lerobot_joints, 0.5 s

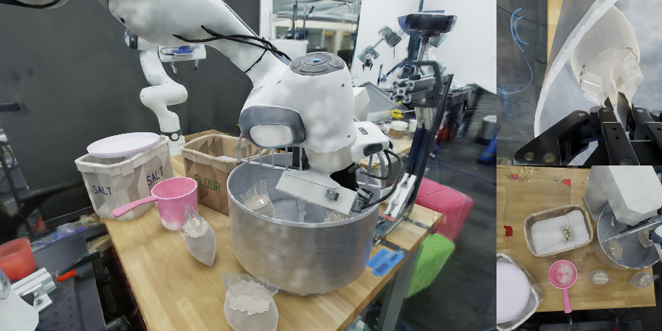R joints -10 26 -13 -112 44 154 -68, 648 -256 189, 42 5 -91, -15 99 -1, 14. Camera 218 -506 508, 54 74 -40, 80 -60 -4
{"j1.pos": -10.2, "j2.pos": 26.4, "j3.pos": -13.0, "j4.pos": -112.1, "j5.pos": 43.8, "j6.pos": 154.3, "j7.pos": -68.0, "grip.pos": 15}

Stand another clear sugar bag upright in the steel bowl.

{"j1.pos": -10.9, "j2.pos": 27.5, "j3.pos": -12.3, "j4.pos": -110.4, "j5.pos": 44.5, "j6.pos": 153.2, "j7.pos": -68.0, "grip.pos": 40}
